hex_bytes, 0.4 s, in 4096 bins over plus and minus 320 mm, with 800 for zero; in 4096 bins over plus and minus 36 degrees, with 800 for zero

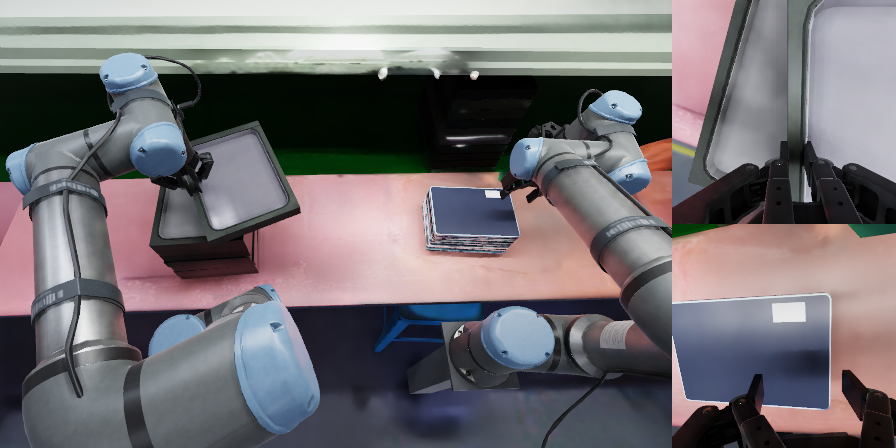R 478 767 508, -17 98 0, 98 17 -3, 71. L -314 678 466, 0 100 0, 91 0 42, 16. Camera 943, 1 87 48, 100 -2 0

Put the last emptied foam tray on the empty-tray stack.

80080080080080080032D91D6668448067FCB68FEE
